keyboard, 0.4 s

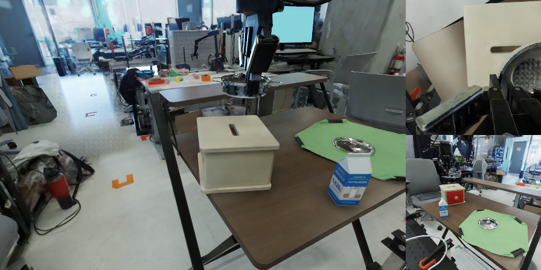R 85 91 364, -2 100 0, -4 0 100, 9. Camera 300, -1 46 89, 100 2 0

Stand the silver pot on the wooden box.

> a14 f26 s8 x8
